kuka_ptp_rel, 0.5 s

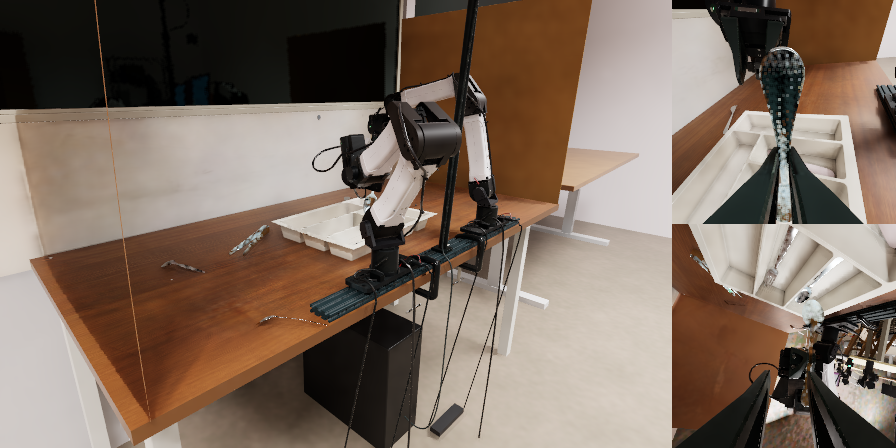R joints 10 102 89 -81 -54 66, 292 -57 226, -19 80 -57, -88 -39 -25, 32. L joints -21 51 16 18 45 23, 215 39 196, 38 -90 -21, -92 -35 -17, 9. Camera -530 913 428, 69 -66 -31, -69 -72 0

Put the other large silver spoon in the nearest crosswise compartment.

R: PTP_REL {A1 0.05, A2 5.79, A3 9.40, A4 1.50, A5 13.48, A6 3.84}
R: GRIP(32.7)
L: PTP_REL {A1 -4.02, A2 1.93, A3 14.16, A4 -34.73, A5 -10.68, A6 14.12}
L: GRIP(0.0)
